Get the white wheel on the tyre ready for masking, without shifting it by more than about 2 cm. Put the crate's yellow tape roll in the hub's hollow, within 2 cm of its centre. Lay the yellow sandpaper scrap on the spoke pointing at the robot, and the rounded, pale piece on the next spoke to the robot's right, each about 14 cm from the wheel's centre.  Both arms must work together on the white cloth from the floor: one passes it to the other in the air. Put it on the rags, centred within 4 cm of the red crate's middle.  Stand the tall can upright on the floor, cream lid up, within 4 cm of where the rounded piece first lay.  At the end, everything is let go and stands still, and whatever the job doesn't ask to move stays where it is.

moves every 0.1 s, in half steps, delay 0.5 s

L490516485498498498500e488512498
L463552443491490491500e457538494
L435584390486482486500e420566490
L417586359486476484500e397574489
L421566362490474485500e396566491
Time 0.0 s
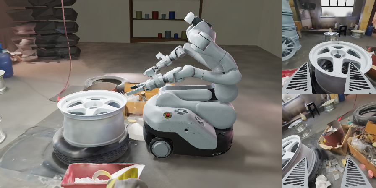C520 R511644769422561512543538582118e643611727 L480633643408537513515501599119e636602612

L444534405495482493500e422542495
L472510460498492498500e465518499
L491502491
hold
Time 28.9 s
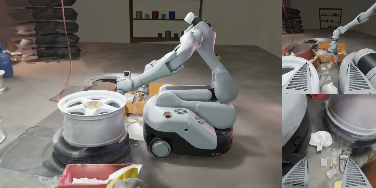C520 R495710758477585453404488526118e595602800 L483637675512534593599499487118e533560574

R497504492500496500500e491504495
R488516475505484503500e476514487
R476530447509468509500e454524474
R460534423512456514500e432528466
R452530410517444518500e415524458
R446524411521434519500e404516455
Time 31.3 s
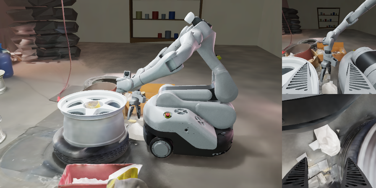C520 R480731730489598482442479421118e558607781 L483637674513534593599500487118e533560574

hold
hold
hold
hold
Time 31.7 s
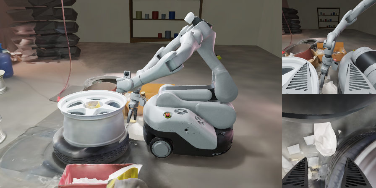C520 R476731725485598485458480412118e553606778 L483636674513534593599500486118e533560574

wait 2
R500510502500494502492
R501522506501490504492
R505530509502488502486
R507532507502490502490
R505524503500492500495
R506524501
R506528499502496500500
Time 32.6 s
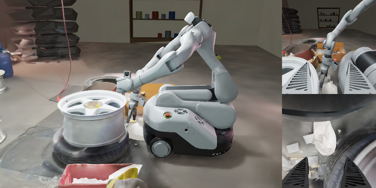C520 R475733726483597484462479410108e553606776 L483636674513534593599500486118e533560574

R506532497
R510528497
R510528499
R510530499
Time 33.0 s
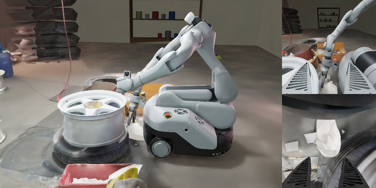C520 R475738727483597484467479408100e552607773 L483636674513534593599500486118e533560574

R512530496
R512526496
R512524496
R510522497
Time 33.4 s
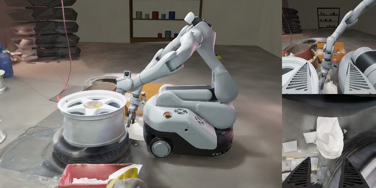C520 R474742726483597484467479408100e551608769 L483636674513534593599500486118e533560574

R510518497
R510516499
R510518499
R510518499
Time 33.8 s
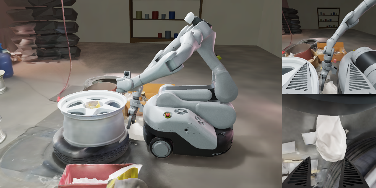C520 R474746726483597484467479408100e551610764 L483636674513534593599500486118e533560574

R512516496
R512514498
R510514499
R508514501
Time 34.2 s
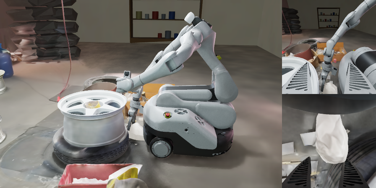C520 R474749726483597484467479408100e550611761 L483636674513534593599500486118e533560574

R510514499
R510512499
R510512499
R510514499
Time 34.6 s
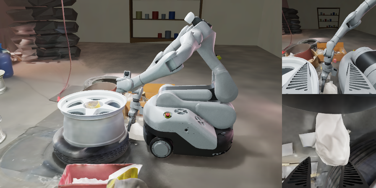C520 R474751726483597484467479408100e550611757 L483636674513534593599500486118e533560574

R510514499
R510512497
R510512497
R510512497
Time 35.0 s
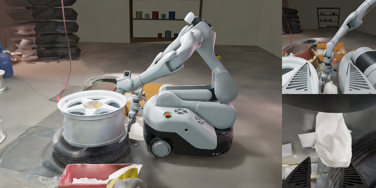C520 R474752726483597484467479408100e550612752 L483636674513534593599500486118e533560574

R508512499
R506508499
R504508501
R504508501
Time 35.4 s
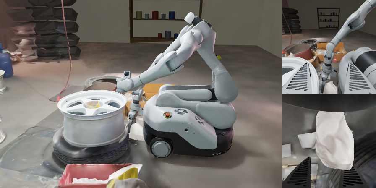C520 R474754725483597484467479408100e550612746 L483636674513534593599500486118e533560574

R502506502
R500504500
R498504500
R498504500
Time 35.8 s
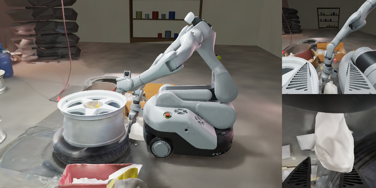C520 R475754725483597484468479408100e550612745 L483636674513534593599500486118e533560574

hold
hold
hold
hold
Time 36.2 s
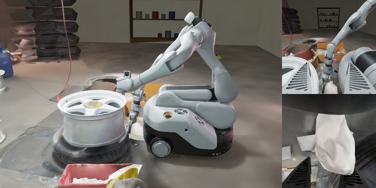C520 R476755725483597484468479408099e551613745 L483636674513534593599500486118e533560574

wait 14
R500500500500500500494
R500500500500500500494
R500500500500500500488
R500500500500500500488
R500500500500500500488
R500500500500500500488
R500500500500500500488
R500500500500500500488
R500500500500500500488
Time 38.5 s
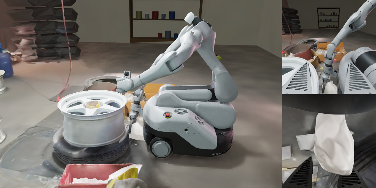C520 R476755725483597484468479408083e551613745 L483636674513534593599500486118e533560574

R500500500500500500488
R500500500500500500494
R500500500500500500494
R500500500500500500494
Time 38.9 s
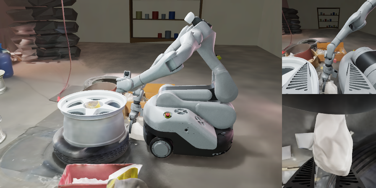C520 R476755725483597484468480408071e551613745 L483636674513534593599500486118e533560574

R500500500500500500504
hold
hold
R502500502500504498500e501500508
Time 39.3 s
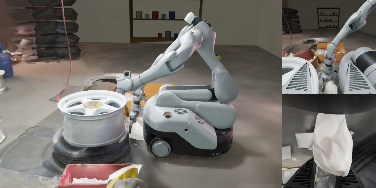C520 R476755725483597484468480408071e551613745 L483636674513534593599500486118e533560574

R506498513497510496500e500500528
R506492525493520493500e502500554
R504480540491528491500e505496574
R491460552491532491504e513494587
R495450565488536490500e521492598
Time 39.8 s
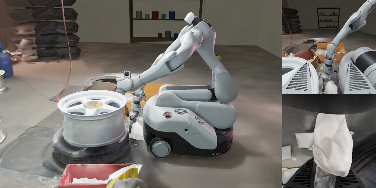C520 R476755725483597485467480408071e551612747 L483636674513534593599500486118e533560574

R502444570490530489500e524484595
R495436559491526493500e523480586
R491440550493520495500e520480568
R497460535497512496504e512486541
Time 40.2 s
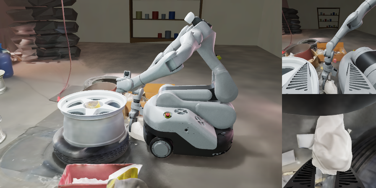C520 R476749732486597480447476419068e552611761 L483636674513534593599500486118e533560574

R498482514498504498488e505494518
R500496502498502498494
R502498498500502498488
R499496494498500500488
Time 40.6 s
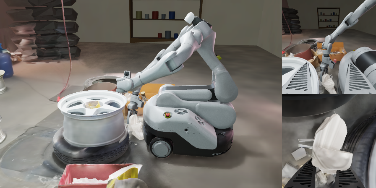C520 R475739741487596477435474429061e555609773 L483636674513534593599500486118e533560574

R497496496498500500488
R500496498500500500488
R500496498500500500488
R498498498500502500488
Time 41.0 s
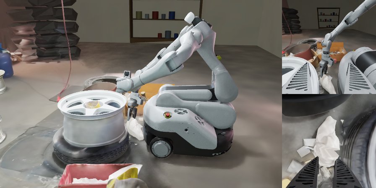C520 R476737744488597477433475430049e556608777 L483636674513534593599500486118e533560574

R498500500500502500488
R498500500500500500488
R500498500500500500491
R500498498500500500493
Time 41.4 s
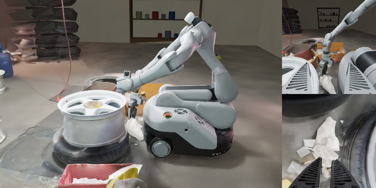C520 R476737743488596477433474430026e556608777 L483636674513534593599500486118e533560574

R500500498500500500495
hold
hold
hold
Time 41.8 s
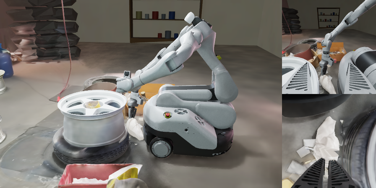C520 R476737743487596477433475430007e556608777 L483636674513534593599500486118e533560574

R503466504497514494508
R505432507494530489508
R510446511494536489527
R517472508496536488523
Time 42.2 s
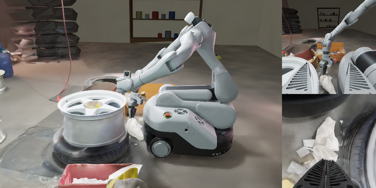C520 R475735743488596476431475432000e558607780 L483636674513534593599500486118e533560574

R521482503496534486533
R518480499494534487523
R516480500494536489532
R516482500496536488523
R518484499496536486532
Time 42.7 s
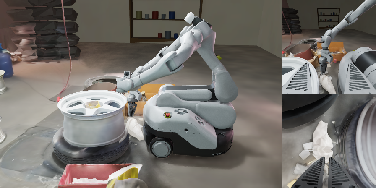C520 R476726743489596475417478449023e561606785 L483636674513534593599500486118e533560574

R516484498496536486523
R514488498496536486526
R514490496496536488517
R513494492496536488509
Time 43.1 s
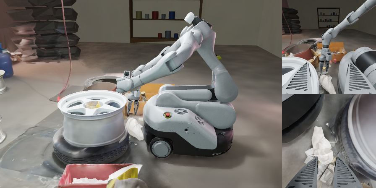C520 R479721743491596474405483473064e565606787 L483636674513534593599500486118e533560574

R515496490496536486500
R510498488496536488500
R508502489496536488500
R510504486498536488500
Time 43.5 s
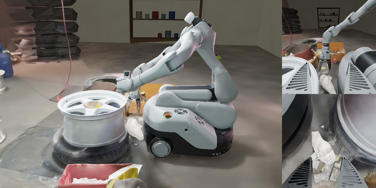C520 R481717742492596473400491500098e567608787 L483636674513534593599500486118e533560574

R508504487498536488500
R508504485496536488500
R508504487496536488500
R510506486498536488500
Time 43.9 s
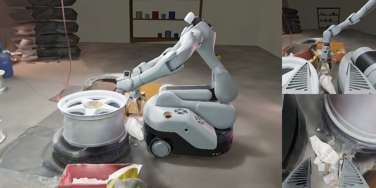C520 R483716741493596473404501530099e568610784 L483636674513534593599500486118e533560574

R508506487498538488500
R510506486496538486500
R512508486496536486500
R512508484498536488500
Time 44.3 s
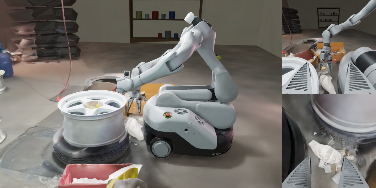C520 R484716738493596473416509553099e567613778 L483636674513534593599500486118e533560574

R512506482498536488500
R513508482496536486500
R516506486496536486500
R510506488499522492500
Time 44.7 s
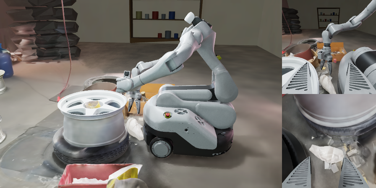C520 R485716736493596473432516572099e565616771 L483636674513534593599500486118e533560574

R499498506503528492500e468470541
R496498513503538490500e471478522
R497502508502544488500e480490499
R498504502500548488500
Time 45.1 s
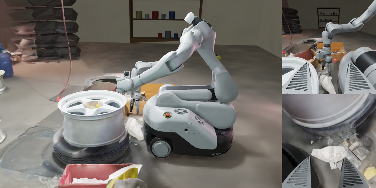C520 R487718731494595470452523584099e563617765 L483636674513534593599500486118e533560574

R499508496500546488500
R516518486498538486500
R517520479496534486500
R519520479498534488500e515512476
